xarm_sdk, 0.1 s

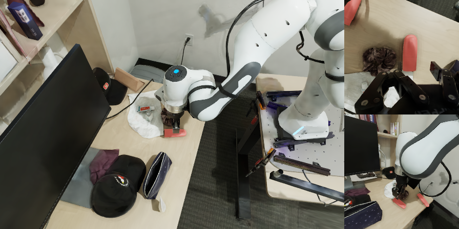R 558 111 94, 0 0 -100, -15 99 0, 60. Camera 515 592 978, 6 -52 -85, -99 -11 0
arm.set_servo_cartesian([557.9, 110.7, 94.4, -179.9, 0.2, -171.3])
arm.set_gripper_position(583)

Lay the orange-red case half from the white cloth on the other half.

arm.set_servo_cartesian([557.1, 111.3, 87.8, -179.9, 0.3, -171.2])
arm.set_gripper_position(577)
